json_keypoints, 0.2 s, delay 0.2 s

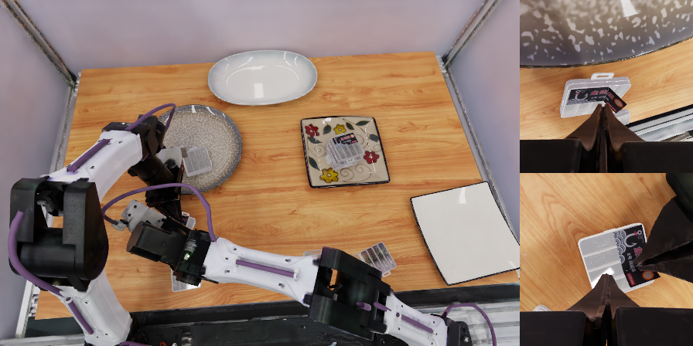R 233 230 28, 50 43 -76, 81 -55 22, 0. L 281 229 35, -19 -28 -94, 1 -96 29, 0. Camera 50 43 795, 40 -1 -91, -2 -100 0
{"right": {"points": [173.9, 178.5, 118.5, 225.2, 235.4, 25.6, 241.5, 224.4, 30.0]}, "left": {"points": [304.6, 263.1, 147.5, 281.6, 219.7, 37.5, 281.4, 238.8, 31.8]}}

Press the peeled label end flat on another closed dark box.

{"right": {"points": [173.6, 176.1, 111.0, 222.5, 230.6, 15.4, 239.5, 219.2, 19.9]}, "left": {"points": [298.4, 243.8, 141.1, 276.3, 199.0, 31.6, 275.6, 218.1, 25.7]}}
